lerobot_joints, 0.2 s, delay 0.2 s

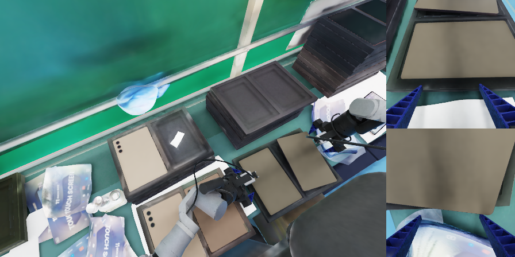R joints -41 -91 87 -64 44 -44 -35, 220 -585 38, 1 16 -99, 100 -6 0, 102. L joints -32 20 -59 -93 56 42 129, 224 -168 34, -3 -79 -61, -100 4 -1, 101. Camera 195 115 868, 40 -21 -89, -47 -88 0
{"right_j1.pos": -41.1, "right_j2.pos": -90.8, "right_j3.pos": 87.0, "right_j4.pos": -64.2, "right_j5.pos": 43.9, "right_j6.pos": -44.3, "right_j7.pos": -35.0, "right_grip.pos": 98, "left_j1.pos": -31.9, "left_j2.pos": 19.8, "left_j3.pos": -59.5, "left_j4.pos": -92.7, "left_j5.pos": 56.2, "left_j6.pos": 41.6, "left_j7.pos": 129.1, "left_grip.pos": 97}

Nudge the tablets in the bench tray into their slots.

{"right_j1.pos": -42.8, "right_j2.pos": -91.9, "right_j3.pos": 87.9, "right_j4.pos": -68.7, "right_j5.pos": 46.8, "right_j6.pos": -42.6, "right_j7.pos": -31.1, "right_grip.pos": 98, "left_j1.pos": -31.6, "left_j2.pos": 20.3, "left_j3.pos": -60.1, "left_j4.pos": -91.7, "left_j5.pos": 55.9, "left_j6.pos": 42.1, "left_j7.pos": 129.5, "left_grip.pos": 98}
